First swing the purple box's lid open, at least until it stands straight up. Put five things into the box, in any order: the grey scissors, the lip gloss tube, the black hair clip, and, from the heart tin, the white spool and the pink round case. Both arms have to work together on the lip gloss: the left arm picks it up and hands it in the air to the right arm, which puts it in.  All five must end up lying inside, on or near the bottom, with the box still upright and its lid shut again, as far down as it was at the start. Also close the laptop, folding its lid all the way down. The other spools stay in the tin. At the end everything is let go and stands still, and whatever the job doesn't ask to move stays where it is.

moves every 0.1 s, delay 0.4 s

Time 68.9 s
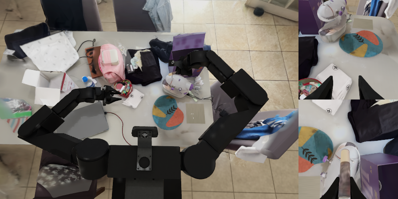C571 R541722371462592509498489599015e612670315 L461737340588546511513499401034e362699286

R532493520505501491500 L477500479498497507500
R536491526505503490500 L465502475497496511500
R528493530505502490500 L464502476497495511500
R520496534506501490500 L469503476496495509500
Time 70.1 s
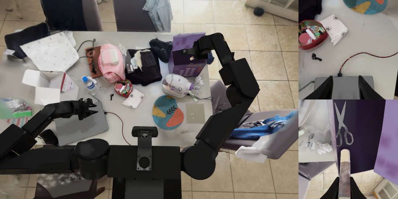C571 R571722399503597526490475596015e602668323 L426738321563574522533500406034e357667257

R496508518 L476505482496496507500
R496504510500501500500e485490506 L482506485496497505500e507480496
R503503508e490488503 L482506485496497505500e507480497
R512502507501502495500 L476505483496496508500
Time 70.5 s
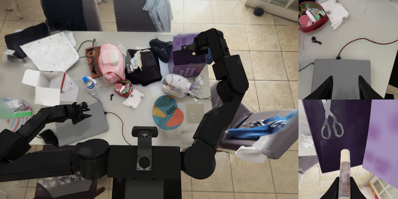C571 R575726409512595530488472595015e594670329 L416739316554581522538500408034e358659251

R503493510503500497500 L481501488498497506500
R500494508 L486503488497498504500
R500494506 L490503491497498503500
R501492504 L490503492498498503500
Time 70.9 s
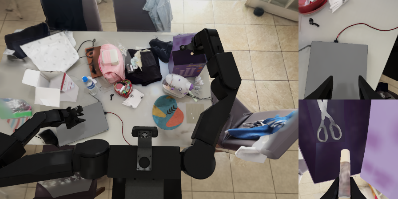C571 R574731413512595528488473596015e588670333 L408740310547586521543499410034e361651248

R502491503e496487500 L490503492498499503500
R501491503e496486500 L489503491497499504500
R505490503502500497500 L490503492498498503500
R502491503 L490503492498498503500
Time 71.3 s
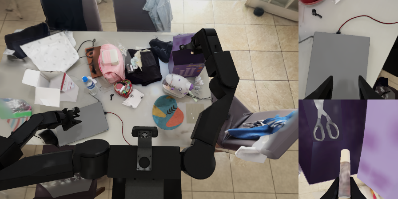C571 R574732414513595529487473595015e585669334 L404740308543588522545500411034e362647246

R498494501 L490503492497499503500
R499495501 L494502494
R500497501 L495503496
R500499500e497495500 L495502497
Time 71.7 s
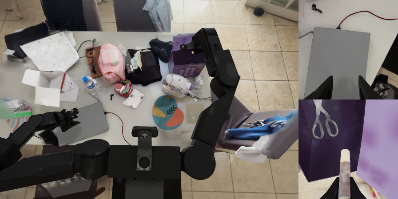C571 R575732415515594530487472595015e584667334 L402741307540589521547500411034e363646245

L495502497
R502500499 L495502497
L495502498
R499502500 L497501499
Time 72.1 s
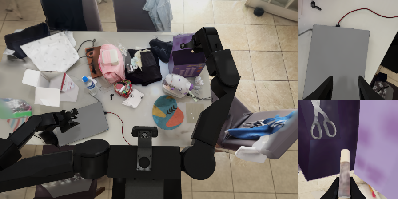C571 R575730416514594531488471595015e584666334 L401741306540589521547500412034e364645244

hold
hold
hold
hold
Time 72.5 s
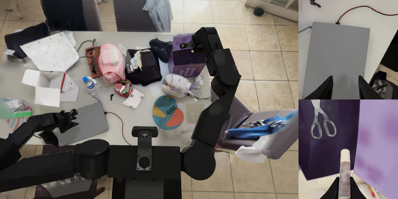C571 R575730415514594531487471595015e584665334 L400741305538590520547500412034e364645244

hold
hold
R500507500
R500513501499500500500
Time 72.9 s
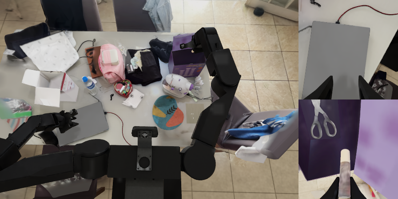C571 R575730415514594531487471595015e584665334 L400741305538590520547499412034e364645245

R498527501
R499539502497500499500
R497538499496500499500
R498537500496500499500
R499536503
R501533500498501498500
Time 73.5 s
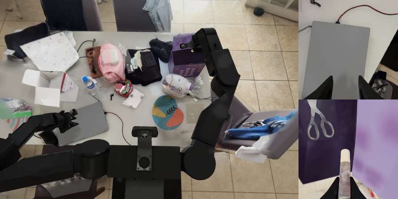C571 R575733417513594532487470594015e583666334 L400741305538590520547499412034e364645245

R500538497497500498500
R500538500
R500540498
R500541495
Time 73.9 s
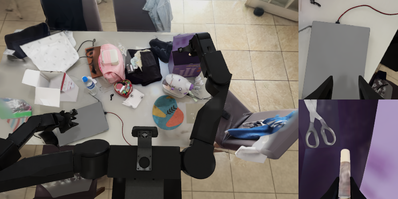C571 R574745418513595530486472595015e577672337 L400741305538590520547499412034e364645245

R502536495
R502530496
R501523497
R500520497
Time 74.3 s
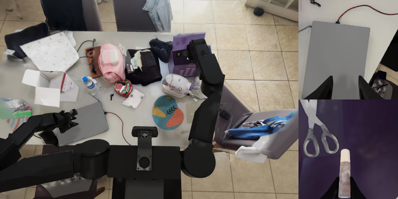C571 R573758419513595529485473595015e573679339 L400741305538590520547499412034e364645245

R500519497
R500519497
R500517497
R500515497
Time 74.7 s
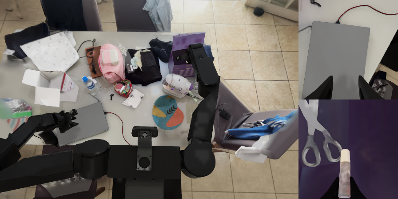C571 R574766418514595529485473595015e571685340 L400741305538590520547499412034e364645245

R500511497
R501512497
R500513497
R499515497
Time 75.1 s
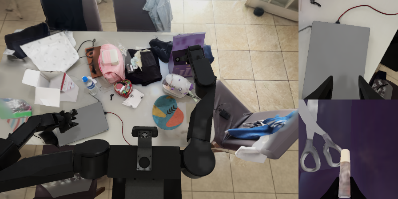C571 R574770418514595529485473595015e568687341 L400741305538590520547499412034e364645245

R499513496498501500514
R500509497498501499512
R501506498499501499508
R501506497e501504499
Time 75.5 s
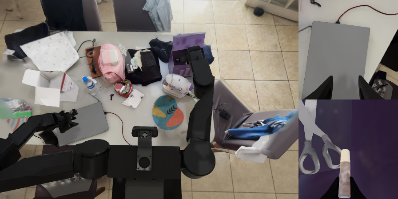C571 R574772419514595529485473595015e566689341 L400741305538590520547499412034e364645245

R501506496
R497507496
R498507496
R500504498
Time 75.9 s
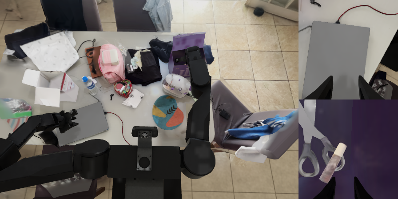C571 R574773419515595529485473595026e563690342 L400741305538590520547499412034e364645245

hold
hold
hold
hold
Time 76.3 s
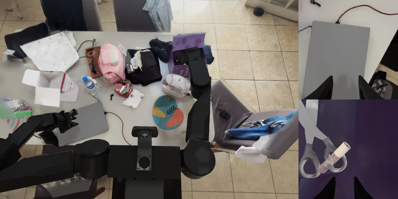C571 R574775418515595528486474595026e563691341 L400741305538590520547499412034e364645245

hold
R500495500
R500490501
R499477503
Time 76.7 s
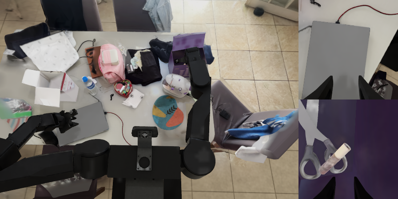C571 R573775418514595528486474596026e564691341 L400741305538590520547499412034e364645245

R500466505
R501451509503499501500
R499445509504499501500
R498443503503499502500
R498439500504498502500
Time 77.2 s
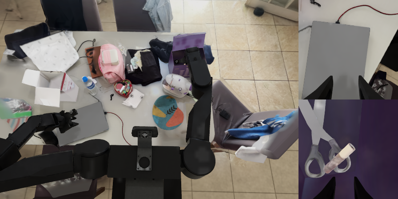C571 R573774416516596525486477596026e566689341 L400741305538590520547499412034e364645245

R497439492504497502500
R495442483504496502500
R493457475502494502500
R491468471501492502500
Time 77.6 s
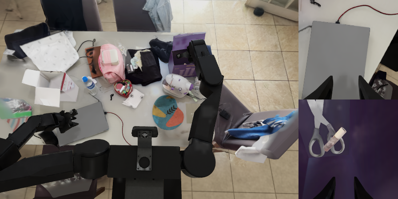C571 R574756417516595526487476596026e575679338 L400741305538590520547499412034e364645245

R490474470501492501500
R493480483501494501500
R490481483501494501500
R486480477501494501500
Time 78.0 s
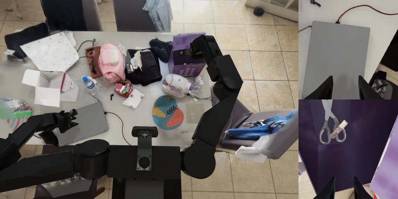C571 R574739408514595528485474595026e591672331 L400741305538590520547499412034e364645245

R486481473501493500500
R482488478501493500500
R473496482500491499500
R466499482500490500500e495490502
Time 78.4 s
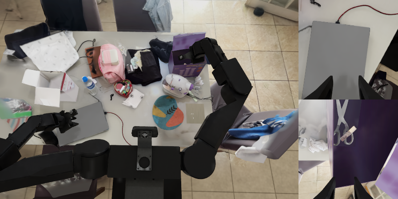C571 R570734399510596527479476595026e599671326 L400741305538590520547499412034e364645245

R465500484500491500500e493491504
R461499484500490500500
R459501486500490500500
R472502489500492500500
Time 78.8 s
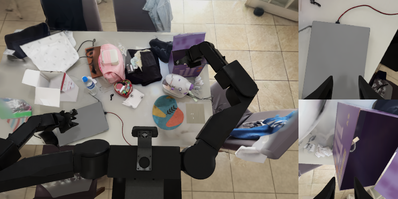C571 R562732391506596528472475593026e602669323 L400741305538590520547499412034e364645245

R474503489500493500500
R470503488500493501500
R461505484499490501500
R469506486499492500500
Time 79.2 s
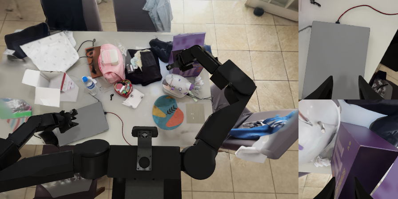C571 R549732387501596528462475589026e599668325 L400741305538590520547499412034e364645245

R472506486499493500500
R470506486499493501500
R461508482498491501500
R469507485498492501500
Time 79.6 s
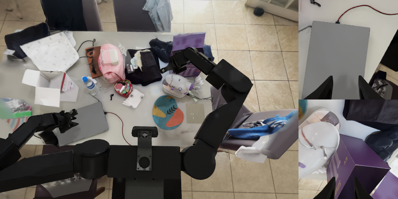C571 R538733384498596529455473585026e596668328 L400741305538590520547499412034e364645245

R472506487499493500500
R470506487499493501500
R462507483499491501500
R470506485499493501500
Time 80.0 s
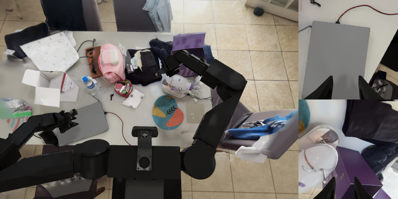C571 R527734380494596527449473582026e591670331 L400741305538590520547499412034e364645245

R473505486500493501500
R470504487500493501500
R461506483499491501500
R469503486499492501500e481510508
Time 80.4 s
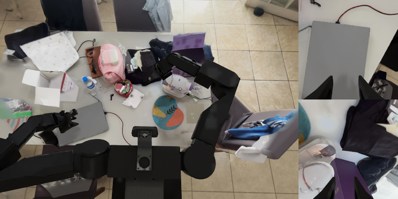C571 R516736376490596526443474578026e585671334 L400741305538590520547499412034e364645245

R472506488499493501500e483513507
R470509491499493502500
R462512488499491501500
R460514491499492502500
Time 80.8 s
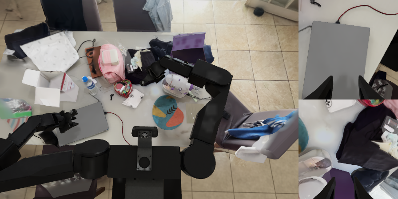C571 R505738372487596525436473572026e579673337 L400741305538590520547499412034e364645245

R465517496499493502500
R467520498499494502500
R478512499499496501500
R477512497498496501500
